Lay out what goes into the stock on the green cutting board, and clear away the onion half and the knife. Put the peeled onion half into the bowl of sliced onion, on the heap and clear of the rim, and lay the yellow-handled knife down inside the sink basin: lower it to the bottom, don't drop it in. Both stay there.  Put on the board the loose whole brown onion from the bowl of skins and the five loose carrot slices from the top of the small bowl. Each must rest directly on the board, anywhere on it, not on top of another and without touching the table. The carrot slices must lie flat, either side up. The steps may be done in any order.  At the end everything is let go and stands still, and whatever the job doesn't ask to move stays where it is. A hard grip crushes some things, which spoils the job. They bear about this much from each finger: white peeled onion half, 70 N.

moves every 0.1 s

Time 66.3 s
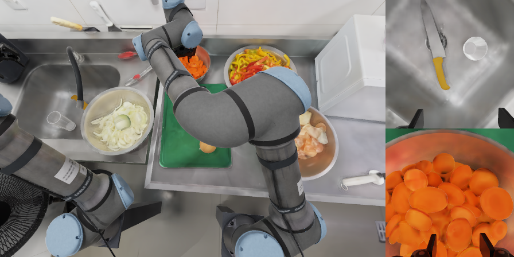C571 R479688400500600499402500480054 L302657371500600500421500438088

R499504497
hold
R499498499
R499497500
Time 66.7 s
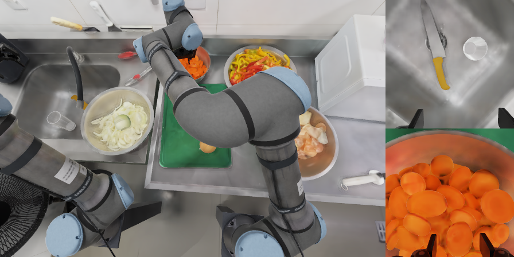C571 R479689399500600499402500481054 L302657371500600500421500438088

R499497500
R499498500
hold
hold
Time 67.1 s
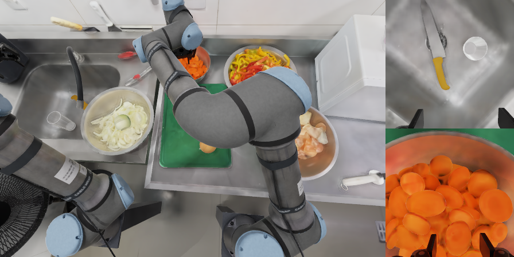C571 R479688399500600500402500481054 L302657371500600500421500438088

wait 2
R500501500
R500502500
R500503500
R500504501
R500505501
R500505501
R500506500
R500505500
R500505500
R500505500
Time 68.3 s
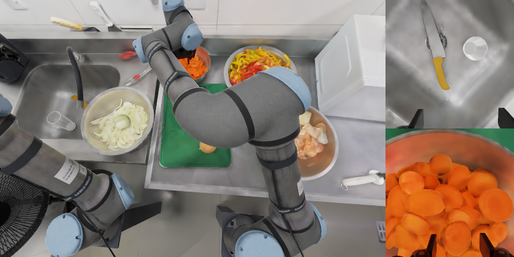C571 R479689400500600500402500481054 L302657371500600500421500438088

R500504500500500500460
R500503500500500500460
R500502499500500500460
hold
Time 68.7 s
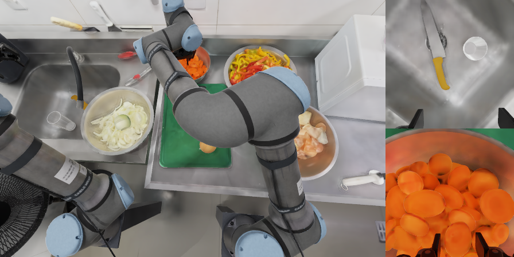C571 R479690400500600500402500481038 L302657371500600500421500438088

R500500500500500500460
R500499500500500500469
R500499500500500500469
R500499500500500500469
